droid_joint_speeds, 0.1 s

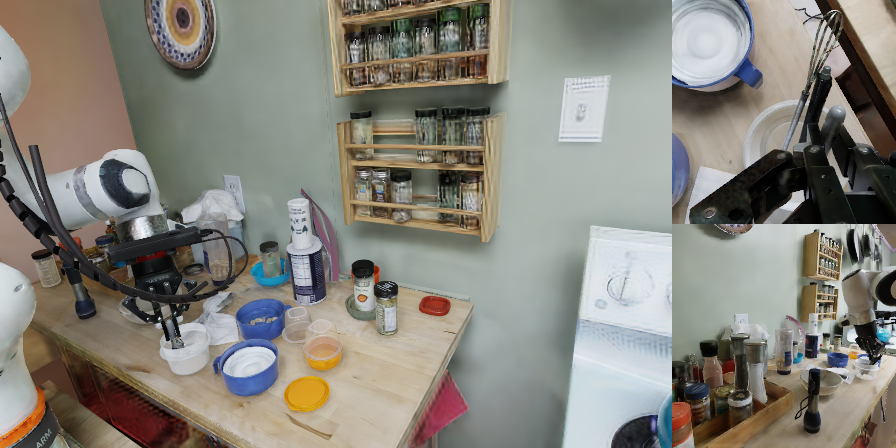R joints 13 -17 5 -164 -19 127 -30, 272 24 91, -19 -35 -92, -88 48 0, 11. Camera -72 -607 516, 77 53 -35, 54 -84 -8

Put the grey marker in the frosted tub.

[0.00, 0.00, 0.00, 0.00, 0.00, 0.00, 0.00, 1.00]
